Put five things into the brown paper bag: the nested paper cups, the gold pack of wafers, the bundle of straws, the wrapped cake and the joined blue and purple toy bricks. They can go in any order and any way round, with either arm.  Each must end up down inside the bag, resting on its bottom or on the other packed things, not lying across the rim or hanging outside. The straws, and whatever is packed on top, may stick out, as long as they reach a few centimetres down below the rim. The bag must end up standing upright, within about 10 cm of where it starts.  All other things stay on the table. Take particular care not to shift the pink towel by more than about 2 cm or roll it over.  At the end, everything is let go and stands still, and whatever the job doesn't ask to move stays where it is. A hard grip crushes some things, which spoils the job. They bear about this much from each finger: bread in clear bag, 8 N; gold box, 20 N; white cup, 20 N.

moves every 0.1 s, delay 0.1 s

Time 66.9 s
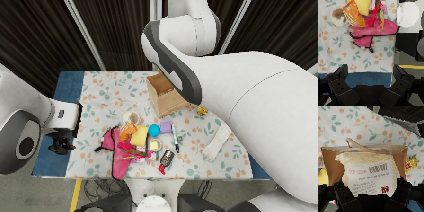C567 R513646350502600500590498544072e541558236 L425645284502600499499499400085e425559166

R501502498
R501502498
R501501498
R500501499
hold
hold
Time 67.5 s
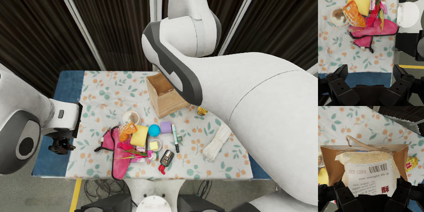C567 R513646349502600500590499544072e541558235 L425645284502600499499499400085e425559166

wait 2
R500509502
R501518501501500499500
R502526501501501498500
R503531500501501497500
R502533501501501497500
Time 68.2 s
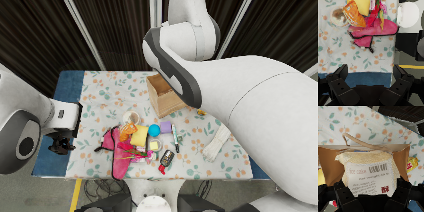C567 R514650349503600501590497544072e541558235 L425645284502600499499499400085e425559166

R501534503501501497500
R500536504501501497500
R500538506501501497500
R500543507501500497500
R501547507501500496500
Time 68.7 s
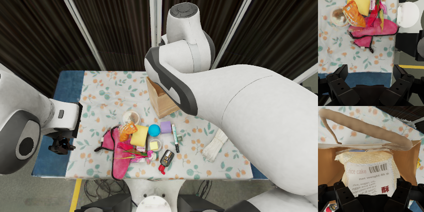C567 R515661348506600503590493543072e540559236 L425645284502600499499499400085e425559166

R502549508501501496500
R503550508502501496500
R503548509502501496500
R503543509501501496500
R503536508501501496500
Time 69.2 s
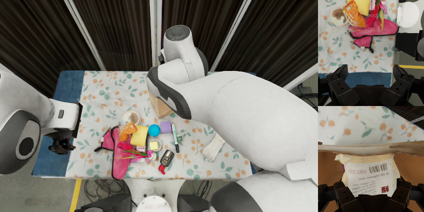C567 R517677348510599506589488543072e539561241 L425645284502600499499499400085e425559166

R502525509501501497500
R502521509501501497500
R502519509
R503518509
R503519508
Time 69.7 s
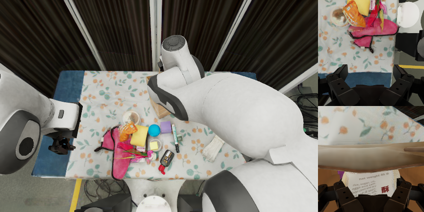C567 R517684348513599507589485544072e538564245 L425645284502600499499499400085e425559166

R503519508501501498500
R503519508501501497500
R503519508501501497500
R505519508
R506518509500501498509
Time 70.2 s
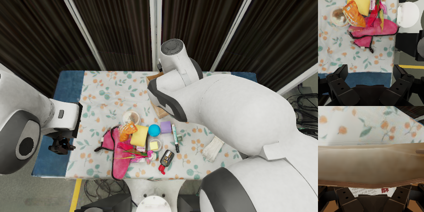C567 R517687348514599508589484544072e537564246 L425645284502600499499499400085e425559166

R507516509500501498509
R507515509499502498508
R506513508
R505512508
R505512508
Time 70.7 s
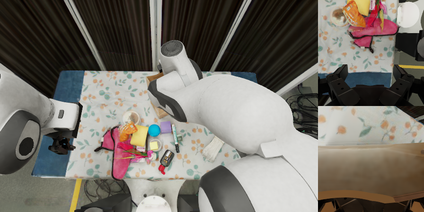C567 R517688348514599508589484543081e537565246 L425645284502600499499499400085e425559166

R504512508
R504511508
R503509508
R503507508
R503507508
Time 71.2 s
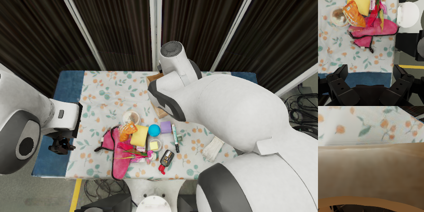C567 R517689349515599508589483543081e536566247 L425645284502600499499499400085e425559166

R503507508
R503507507
R503506507
R503506507
R503506507
R503506507
R502505505
R501503503
R501502501
hold
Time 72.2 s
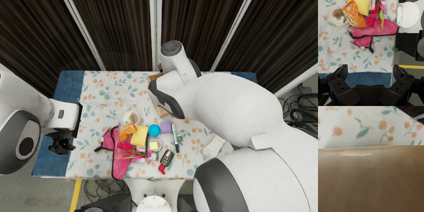C567 R518691351516598508589483542081e536567249 L425645284502600499499499400085e425559166

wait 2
R501476499499498502500
R502451499498496504500
R500428498496495506500
R498409495496495509500
R494424491497496508500
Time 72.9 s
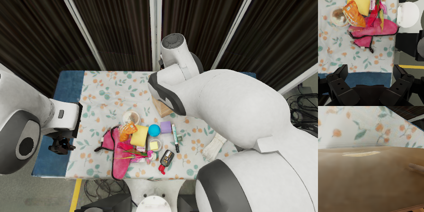C567 R519683353515599506588484544081e537566247 L425645284502600499499499400085e425559166

R490423487497497509500
R486424483496497510500
R493424486494499511489
R502423490493501511489
R517442496492505509490
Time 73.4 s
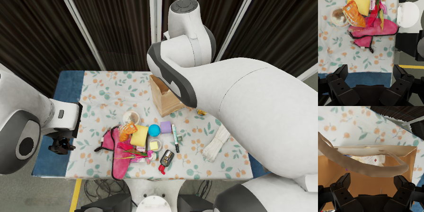C567 R520657353509600502590491544075e540560240 L425645284502600499499499400085e425559166

R527463501492508508500
R532481505492509506500
R534493508491510506500
R533498511491510506500
R531498513491511506500
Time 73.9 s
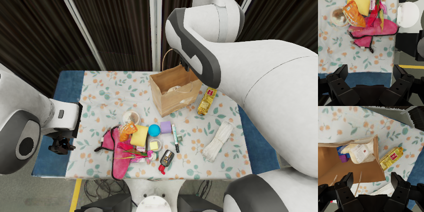C567 R535647355506600493595497531070e544561242 L425645284502600499499499400085e425559166

R530499515492511506500
R529500515492512506500
R527504514492514506500
R526509513491514506500
R522516512491515506500
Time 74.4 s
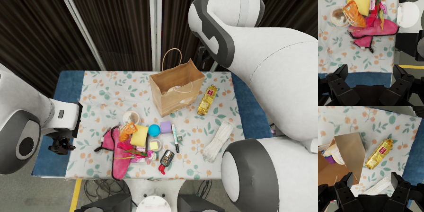C567 R551652359503598482599500515070e547568253 L425645284502600499499499400085e425559166

R519521512491516506500
R514525511491517506500
R511528510491517506500
R507529508491517506500
R504530508492516506500
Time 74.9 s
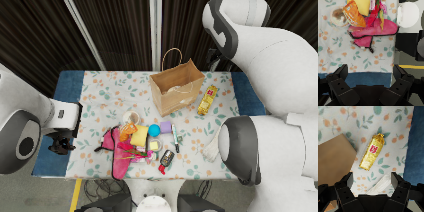C567 R563665362498595470600500494070e552580264 L425645284502600499499499400085e425559166

R501531507492516506500
R500531506493515506500
R498531506494515506500
R497531506494514506500
R496528505495513507500
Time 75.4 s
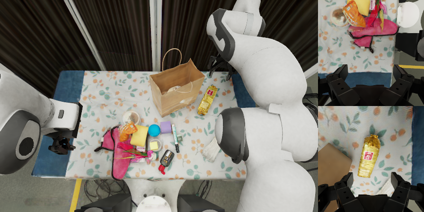C567 R567683362491591461597498474070e555594273 L425645284502600499499499400085e425559166

R495523506495512507500
R494516506497510507500
R492504507498507506500
R491499507499506506500
R490496507500506507500
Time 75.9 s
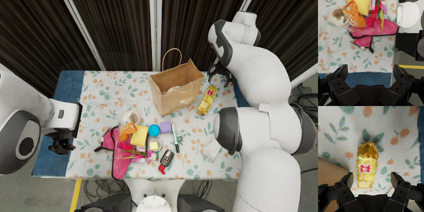C567 R570696362487589456593495463070e558605278 L425645284502600499499499400085e425559166

R490495506500506507500
R491495505500506507500
R492495505500505507500
R491495506500505507500
R491494506500505507500
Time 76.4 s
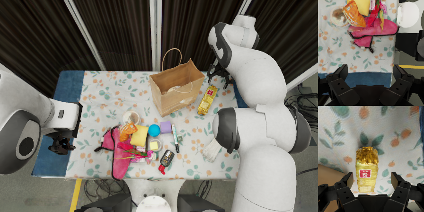C567 R570700362485588454591494458070e559610279 L425645284502600499499499400085e425559166

R490494506500505508500
R490491506501504508500
R490488506501503508500
R490486506502502507500
R489484506502502507500
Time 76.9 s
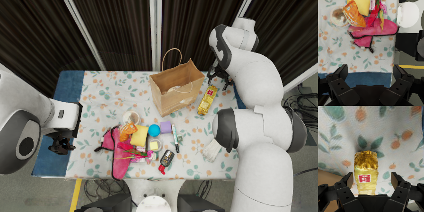C567 R571704362483587453590494456070e560613280 L425645284502600499499499400085e425559166

R488483506502502507500
R488483506502502507500
R491485504502501506500
R494489502501501505500
R497493500500501503500
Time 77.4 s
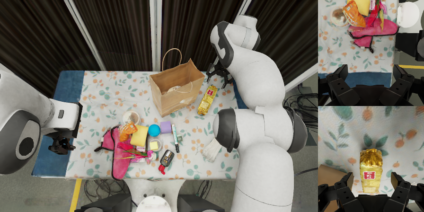C567 R568701364479587455589498455070e561614280 L425645284502600499499499400085e425559166

R498496498
R499498498
R499499498
R499499498
hold
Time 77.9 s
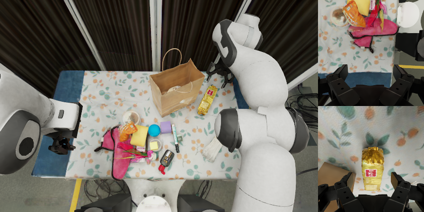C567 R568700364477586455589500454070e562614280 L425645284502600499499499400085e425559166

hold
hold
hold
R500501498
R500501498
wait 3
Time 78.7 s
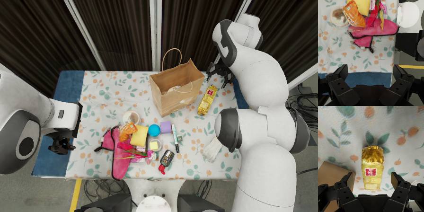C567 R568699364476586455589500454070e562613280 L425645284502600499499499400085e425559166

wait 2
R501501501
R502501501
R499512496
R497523490
R494532483500501499500
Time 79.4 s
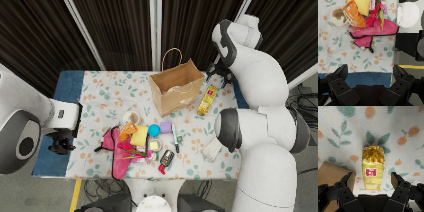C567 R567701363477586455589500454070e561612280 L425645284502600499499499400085e425559166

R493535478
R492530479
R493523481
R495515486
R496510490
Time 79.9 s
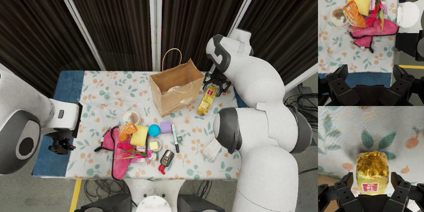C567 R565713357477586455588498452070e559608279 L425645284502600499499499400085e425559166

R497505494
R498503497
R498501500
hold
R499500502502498502500
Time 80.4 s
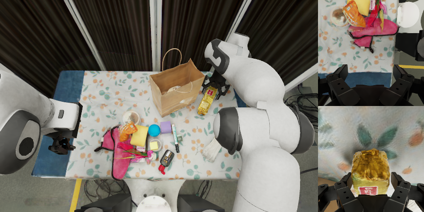C567 R564716355477586455588498452070e558606279 L425645284502600499499499400085e425559166

R499500502502498502500
R499500502502498502477
R498500501501499502477
R498500501501500502478
R498500501500500501494
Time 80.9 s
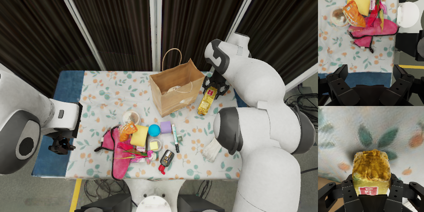C567 R564715355477587455588499453050e558606278 L425645284502600499499499400085e425559166

R498501500
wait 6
R499489500
R500478500
R501454500
R503432501
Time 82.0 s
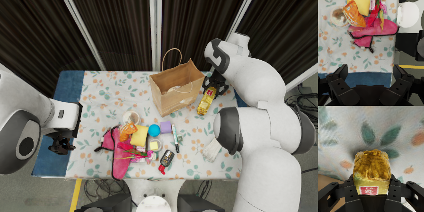C567 R563714355476586455588500453047e558604278 L425645284502600499499499400085e425559166

R505416502502502498500
R507409502504503496500
R511410501507507491500
R514414498509510487500
R516417495510512484500
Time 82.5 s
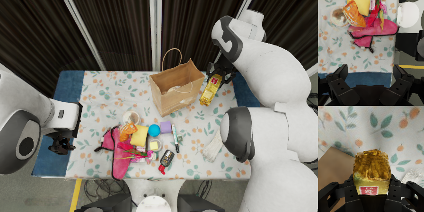C567 R563686358476589461587502451047e558591272 L425645284502600499499499400085e425559166

R517420495511512482500
R517421496512512481500
R516421497513512481500
R515421498513513481500
R513421498514514481500
